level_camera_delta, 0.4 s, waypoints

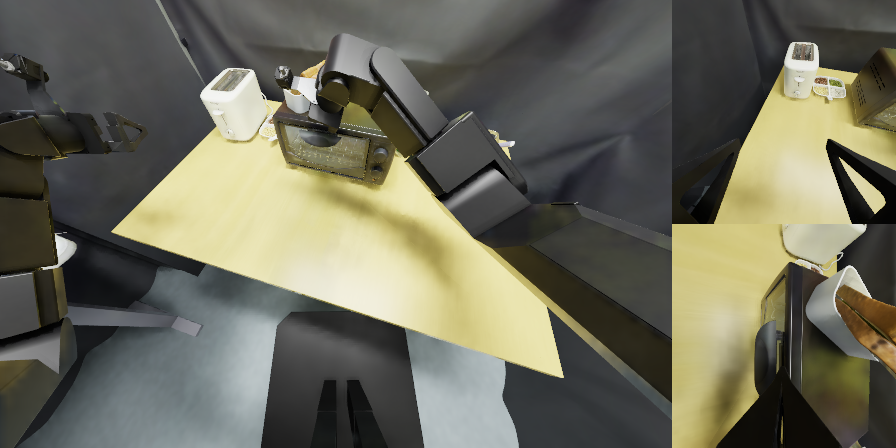R -38 274 452, -29 80 52, 24 -47 85, 0. L -472 253 378, 1 50 87, 100 0 -2, 99. Base. Camera 500, 0 87 50, 100 0 0

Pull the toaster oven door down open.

R498510513495500503500 L500500500500500500501
